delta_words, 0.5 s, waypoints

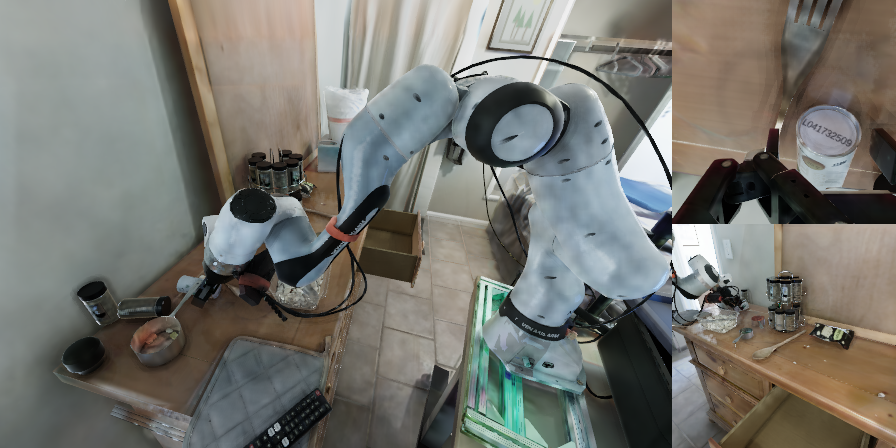R -278 507 463, -46 85 25, -21 17 -96, 68. Camera 817, 3 55 84, 100 -6 0

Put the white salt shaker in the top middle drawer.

R near 1 tipaway 0 close 43
